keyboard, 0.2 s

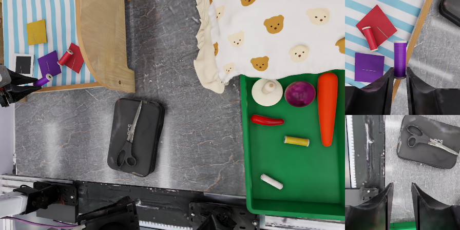R -235 416 -200, -63 78 6, -7 -13 99, 29. L -549 476 86, 58 75 32, 39 9 -91, 19. Camera 675, -29 96 0, 96 29 0

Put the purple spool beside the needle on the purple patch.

R> d2 s7 i3 q2 l1 x1 L> a10 f5 w10 k2 q2 x13
